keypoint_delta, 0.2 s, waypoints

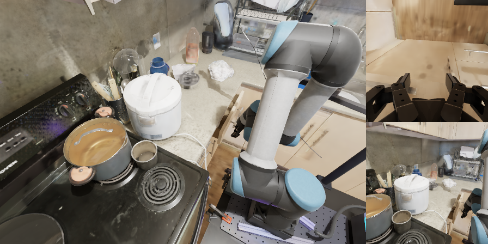R 316 826 657, -13 95 27, -47 18 -86, 58. Camera 885, 0 75 66, 100 0 0

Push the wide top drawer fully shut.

R479501514493498505489498497
